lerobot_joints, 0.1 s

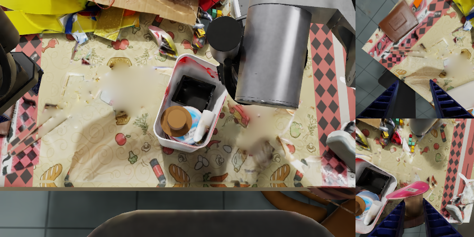R joints -95 -59 78 -116 -79 87 -19, 380 -164 182, 28 -14 -95, 15 -97 19, 30. L joints -78 79 -65 -119 91 85 -17, 331 232 182, 6 6 -100, 71 -70 0, 57. Camera 148 1 858, 23 -4 -97, -1 -100 4
{"right_j1.pos": -94.5, "right_j2.pos": -59.3, "right_j3.pos": 78.0, "right_j4.pos": -115.9, "right_j5.pos": -78.8, "right_j6.pos": 86.5, "right_j7.pos": -18.9, "right_grip.pos": 29, "left_j1.pos": -77.7, "left_j2.pos": 78.5, "left_j3.pos": -64.5, "left_j4.pos": -118.7, "left_j5.pos": 90.9, "left_j6.pos": 85.2, "left_j7.pos": -16.9, "left_grip.pos": 55}

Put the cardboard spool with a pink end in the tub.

{"right_j1.pos": -97.0, "right_j2.pos": -54.5, "right_j3.pos": 78.8, "right_j4.pos": -111.8, "right_j5.pos": -80.8, "right_j6.pos": 89.3, "right_j7.pos": -26.5, "right_grip.pos": 0, "left_j1.pos": -77.7, "left_j2.pos": 78.5, "left_j3.pos": -64.5, "left_j4.pos": -118.7, "left_j5.pos": 90.9, "left_j6.pos": 85.2, "left_j7.pos": -16.9, "left_grip.pos": 54}
